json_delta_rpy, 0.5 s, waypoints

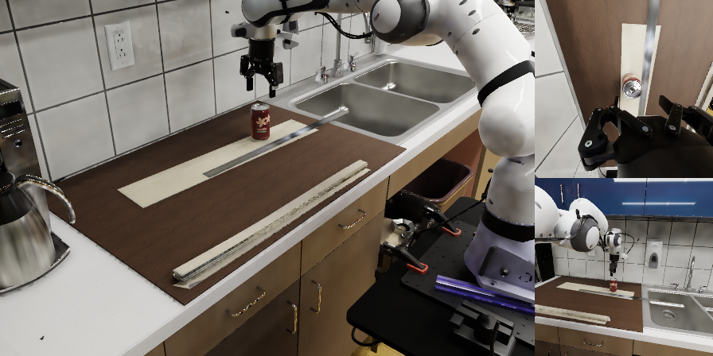R 767 -132 342, -1 4 -100, -100 4 1, 86. Camera -171 959 881, 56 -67 -50, -77 -64 0

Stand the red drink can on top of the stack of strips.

{"arm": {"position": {"x": 7.0, "y": -7.9, "z": -2.4}, "rotation": {"roll": -2.6, "pitch": -0.3, "yaw": -0.4}, "grip": 1.00}}
